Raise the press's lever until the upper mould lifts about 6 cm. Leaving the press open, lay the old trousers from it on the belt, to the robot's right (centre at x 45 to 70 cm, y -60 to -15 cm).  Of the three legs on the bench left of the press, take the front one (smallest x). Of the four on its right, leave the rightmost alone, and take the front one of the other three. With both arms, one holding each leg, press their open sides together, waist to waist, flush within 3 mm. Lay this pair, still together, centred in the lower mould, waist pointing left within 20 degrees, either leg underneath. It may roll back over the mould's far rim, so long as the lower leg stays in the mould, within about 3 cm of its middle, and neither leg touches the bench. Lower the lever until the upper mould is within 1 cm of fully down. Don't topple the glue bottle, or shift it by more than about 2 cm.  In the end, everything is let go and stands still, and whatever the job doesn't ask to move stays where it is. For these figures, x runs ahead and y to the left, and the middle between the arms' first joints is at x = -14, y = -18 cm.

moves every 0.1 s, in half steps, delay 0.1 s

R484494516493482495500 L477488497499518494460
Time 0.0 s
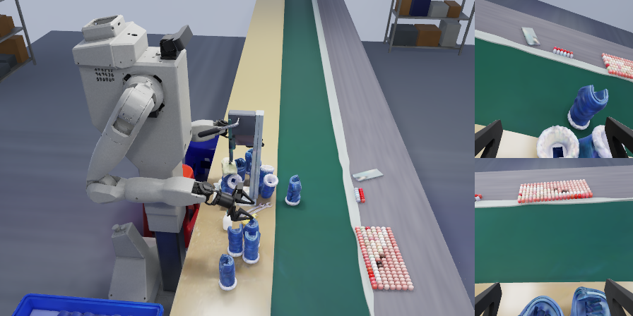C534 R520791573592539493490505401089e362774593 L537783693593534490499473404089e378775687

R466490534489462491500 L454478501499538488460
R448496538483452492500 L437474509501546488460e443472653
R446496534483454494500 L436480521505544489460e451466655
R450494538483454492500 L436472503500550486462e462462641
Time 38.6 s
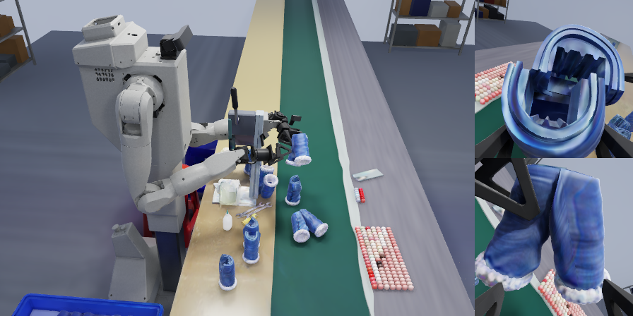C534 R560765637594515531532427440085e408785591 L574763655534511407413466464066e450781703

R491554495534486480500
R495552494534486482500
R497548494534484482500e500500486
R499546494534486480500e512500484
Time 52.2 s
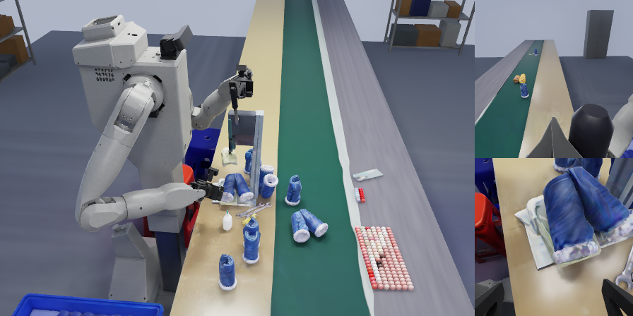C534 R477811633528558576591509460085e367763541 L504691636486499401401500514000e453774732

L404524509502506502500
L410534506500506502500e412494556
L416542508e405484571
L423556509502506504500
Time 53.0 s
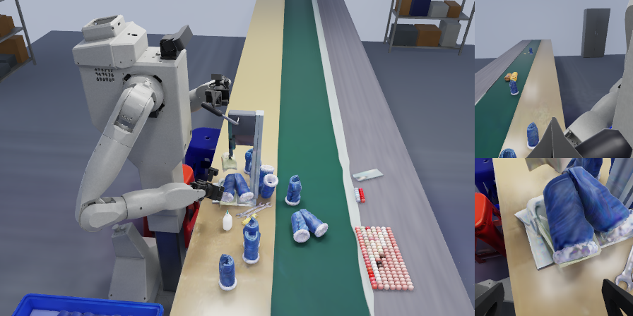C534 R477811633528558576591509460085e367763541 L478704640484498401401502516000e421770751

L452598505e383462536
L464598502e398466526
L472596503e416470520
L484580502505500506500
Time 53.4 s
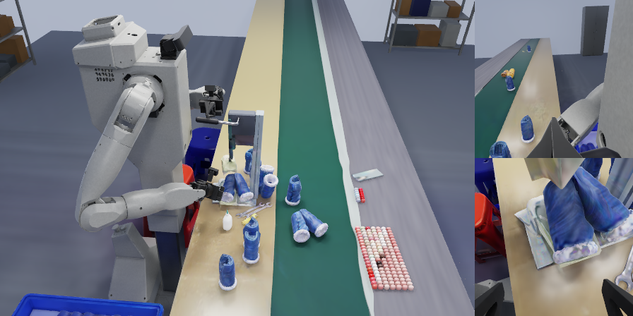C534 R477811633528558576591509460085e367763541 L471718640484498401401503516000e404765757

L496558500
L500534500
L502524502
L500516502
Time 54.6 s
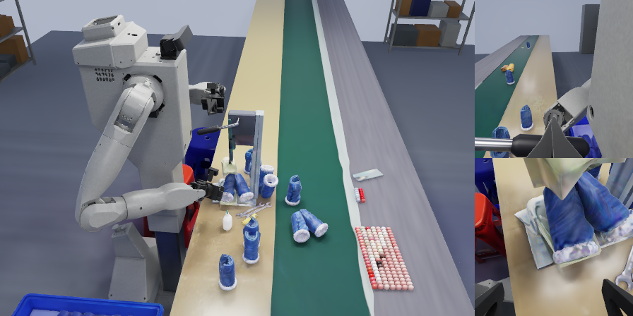C534 R477811633528558576591509460085e367763541 L473719656483500401401501517000e396757764

L512490567
L507494547
L506496532
L502500516
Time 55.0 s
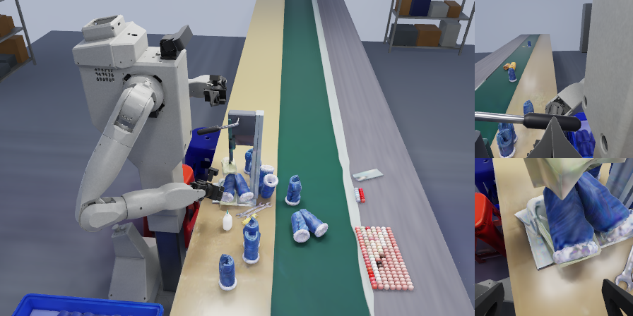C534 R477811633528558576591509460085e367763541 L475716668484501401401501516000e392753767

L501502506
hold
hold
hold
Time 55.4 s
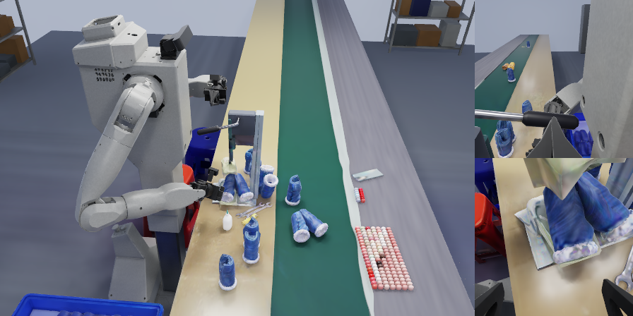C534 R477811633528558576591509460085e367763541 L475716669483500401401500517000e392753767

hold
hold
hold
hold
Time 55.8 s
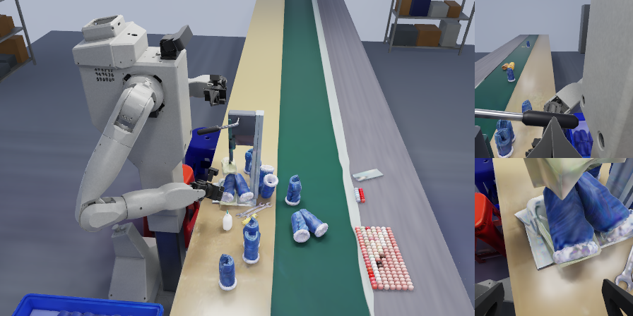C534 R477811633528558576591509460085e367763541 L475717669483500401401500517000e391752767

hold
hold
hold
hold
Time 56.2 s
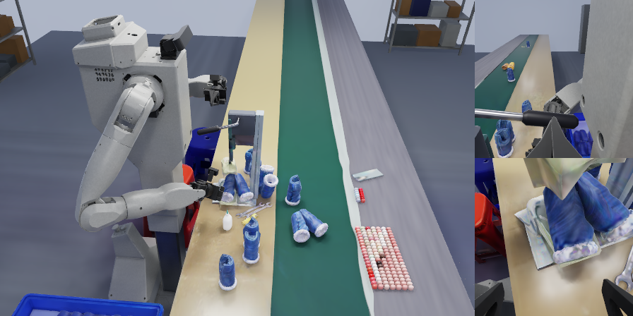C534 R477811633528558576591509460085e367763541 L475717669483500401401500517000e391752767

hold
hold
hold
hold
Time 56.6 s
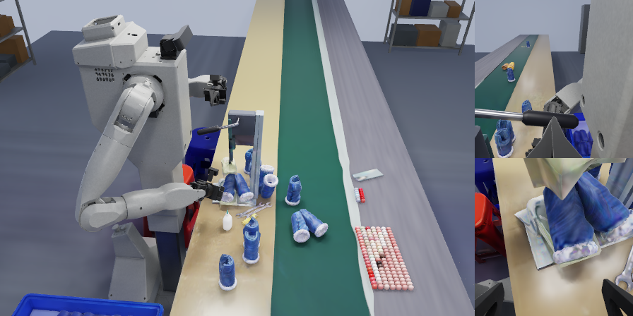C534 R477811633528558576591509460085e367763541 L475717669483500401401500517000e391752767

done
